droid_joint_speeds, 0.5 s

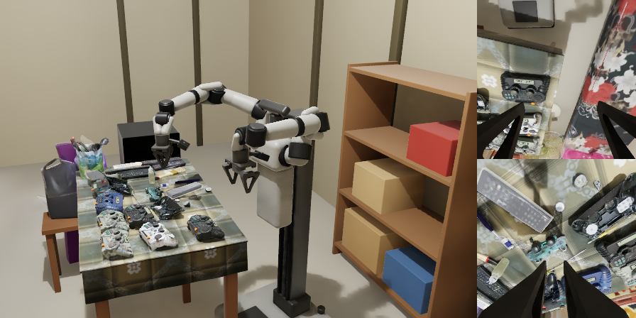R joints -111 47 -92 -79 20 -28 -83, 475 -175 162, -1 -1 -100, 67 74 -1, 21. L joints -112 58 -93 -69 31 -89 -99, 390 271 211, 0 0 -100, -1 100 0, 89. Torso joints 519. Base. Camera 1159 1436 816, -51 -79 -34, -84 55 0

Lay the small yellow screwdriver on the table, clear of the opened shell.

[0.08, -0.34, -0.02, 0.17, 0.12, 0.83, 0.13, 0.77, 0.00, 0.00, 0.00, 0.00, 0.00, 0.00, 0.00, 0.01, 0.000, 0.001, 0.000, 0.000]
